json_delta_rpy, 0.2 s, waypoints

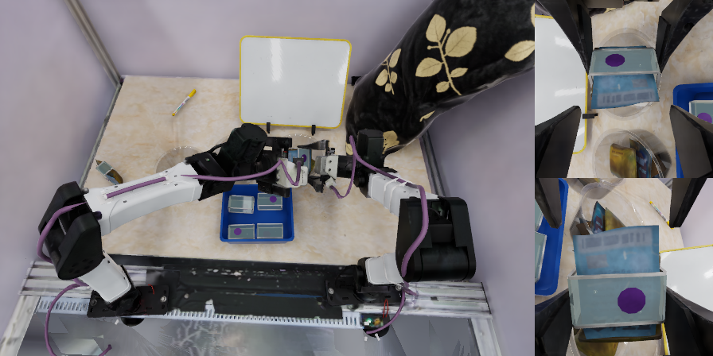R 318 -156 155, 24 96 -17, 77 -8 63, 75. L 290 -108 196, 34 -79 -52, -79 6 -61, 83. Camera -123 -47 864, 49 -2 -87, -5 -100 0

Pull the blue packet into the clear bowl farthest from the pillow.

{"right": {"position": {"x": -0.5, "y": 0.1, "z": 0.7}, "rotation": {"roll": 0.1, "pitch": 0.5, "yaw": -0.2}, "grip": 0.40}, "left": {"position": {"x": 5.5, "y": -10.3, "z": -6.0}, "rotation": {"roll": 0.4, "pitch": -0.6, "yaw": 0.9}, "grip": 0.96}}
